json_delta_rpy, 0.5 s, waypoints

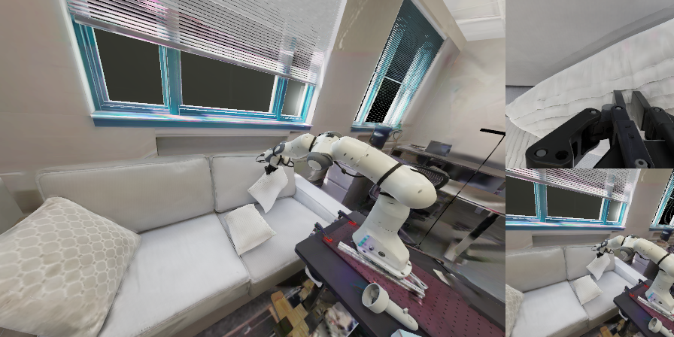R 813 -27 312, 40 -3 -92, -11 -99 -1, 9. Camera -106 819 946, 73 -53 -44, -53 -84 14

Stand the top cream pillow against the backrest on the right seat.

{"arm": {"position": {"x": -0.4, "y": -4.5, "z": -6.0}, "rotation": {"roll": -0.6, "pitch": -0.5, "yaw": 0.1}}}
